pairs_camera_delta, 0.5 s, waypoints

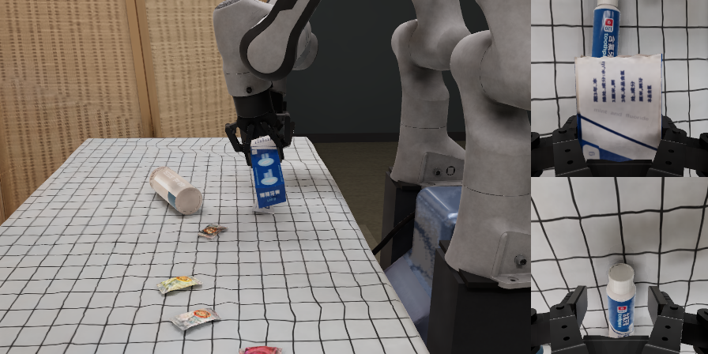R 1 -46 1410, -4 99 -15, 100 3 -5, 50. L -1 -41 1241, 19 87 46, 98 -19 -5, 50. Camera 438, 0 -96 -29

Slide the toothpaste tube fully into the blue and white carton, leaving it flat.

R: position x=+4 y=+43 z=+0 rotation rx=+1.1 ry=+0.7 rz=-0.7 grip=-8 | L: position x=+0 y=+0 z=+0 grip=-40
